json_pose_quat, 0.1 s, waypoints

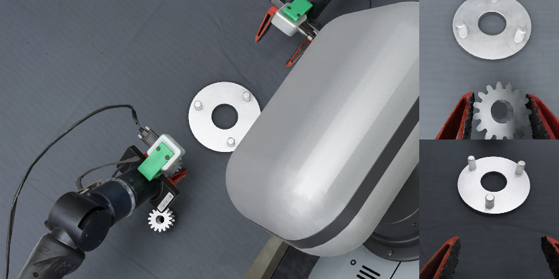R 269 -225 88, 8 79 -61, 99 -11 0, 63. L 301 52 82, -13 -65 -75, -99 17 3, 42. Camera 170 125 958, 11 -16 -98, -82 -57 0
{"right": {"position": [0.269, -0.225, 0.088], "rotation": [0.294, -0.668, -0.601, -0.327], "gripper": 0.063}, "left": {"position": [0.301, 0.052, 0.082], "rotation": [0.277, 0.607, -0.713, 0.217], "gripper": 0.042}}

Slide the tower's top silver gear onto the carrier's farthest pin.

{"right": {"position": [0.270, -0.225, 0.088], "rotation": [0.293, -0.667, -0.602, -0.327], "gripper": 0.064}, "left": {"position": [0.335, -0.063, 0.065], "rotation": [0.282, 0.589, -0.723, 0.226], "gripper": 0.000}}
